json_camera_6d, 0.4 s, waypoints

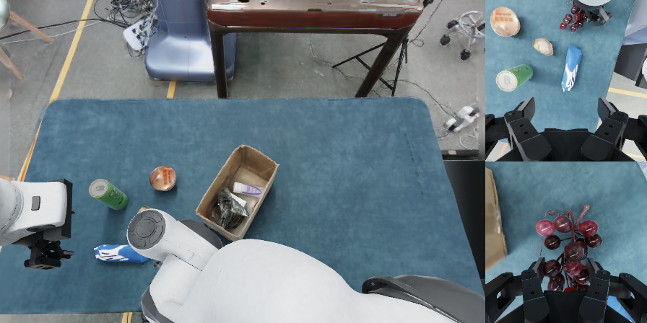R -171 245 780, -2 39 92, -57 75 -33, 51. L -352 142 557, -2 39 92, 20 90 -38, 77. Camera 875, 1 -39 -92
{"right": {"position": [-0.171, 0.245, 0.780], "rotation": [0.824, 0.526, -0.211, -0.567, 0.753, -0.334], "gripper": 0.051}, "left": {"position": [-0.352, 0.142, 0.557], "rotation": [0.980, -0.177, 0.095, 0.200, 0.902, -0.382], "gripper": 0.077}}

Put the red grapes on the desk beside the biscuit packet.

{"right": {"position": [-0.183, 0.259, 0.804], "rotation": [0.829, 0.517, -0.211, -0.558, 0.760, -0.333], "gripper": 0.011}, "left": {"position": [-0.351, 0.142, 0.558], "rotation": [0.980, -0.179, 0.091, 0.200, 0.900, -0.387], "gripper": 0.077}}
